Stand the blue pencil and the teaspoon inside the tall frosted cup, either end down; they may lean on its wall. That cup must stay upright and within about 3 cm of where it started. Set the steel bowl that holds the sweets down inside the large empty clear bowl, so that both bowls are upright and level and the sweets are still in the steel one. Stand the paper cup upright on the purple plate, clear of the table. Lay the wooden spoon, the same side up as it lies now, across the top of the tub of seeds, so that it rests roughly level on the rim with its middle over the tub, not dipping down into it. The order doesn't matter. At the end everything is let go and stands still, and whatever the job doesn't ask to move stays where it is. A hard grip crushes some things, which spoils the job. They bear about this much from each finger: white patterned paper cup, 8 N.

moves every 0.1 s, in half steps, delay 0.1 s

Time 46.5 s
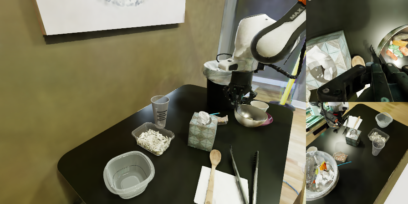C527 R583590402503600497577496437004e646449340

R339478431498492496496
R339486433498492494496
R337496435500492494496
R335500438500490494496
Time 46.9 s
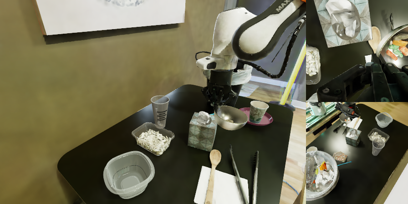C527 R557586391501600497582498443004e637450340

R333504440500490494496
R333506440500490494496
R331506442502490494496
R331506442502490494496
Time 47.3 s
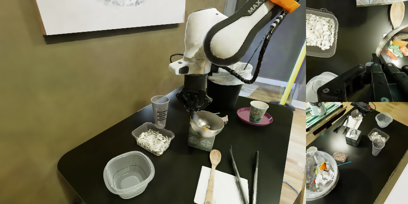C527 R532586381500600497587499450004e621454339

R329508442502490494496
R329510442502492494496
R328514444502492494496
R326516444502492494496
